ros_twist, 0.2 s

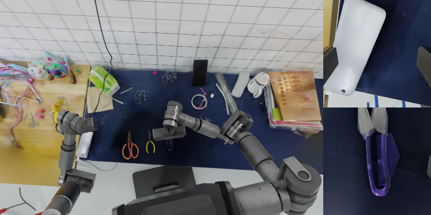R 329 -62 59, 0 0 -100, -9 -100 0, 79. L 439 336 102, 0 0 -100, -1 -100 0, 61. Camera 121 20 1287, 29 -7 -95, -22 -98 0

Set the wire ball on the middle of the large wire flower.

right_twist: {linear: {x: 0.237, y: 0.034, z: 0.001}, angular: {x: 0.04, y: -0.35, z: -0.68}}
right_gripper: {position: 0.080}
left_twist: {linear: {x: 0.000, y: 0.000, z: 0.000}, angular: {x: 0.00, y: 0.00, z: 0.00}}
left_gripper: {position: 0.060}
